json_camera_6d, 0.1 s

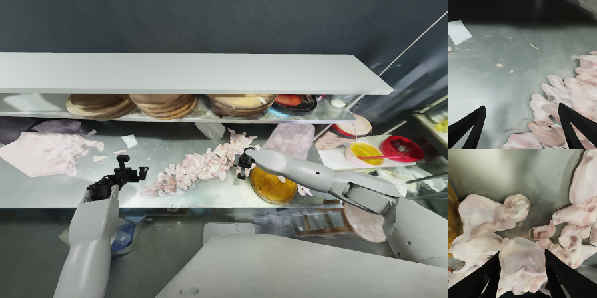R 103 97 806, -11 32 94, -98 -20 -4, 51. L -464 108 679, -1 -24 97, 100 0 1, 89. Base. Head 0 58. Camera 821, 1 -52 -85
{"right": {"position": [0.103, 0.097, 0.806], "rotation": [-0.176, 0.925, -0.338, -0.979, -0.201, -0.041], "gripper": 0.051}, "left": {"position": [-0.464, 0.108, 0.679], "rotation": [0.007, -0.971, -0.237, 1.000, 0.004, 0.015], "gripper": 0.089}, "base": [0.000, 0.000, 0.000], "head": [0.000, 1.018]}

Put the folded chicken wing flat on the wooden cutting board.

{"right": {"position": [0.105, 0.096, 0.803], "rotation": [-0.185, 0.925, -0.332, -0.978, -0.207, -0.031], "gripper": 0.046}, "left": {"position": [-0.464, 0.109, 0.680], "rotation": [0.008, -0.972, -0.236, 1.000, 0.005, 0.016], "gripper": 0.089}, "base": [0.000, 0.000, 0.000], "head": [0.000, 1.019]}
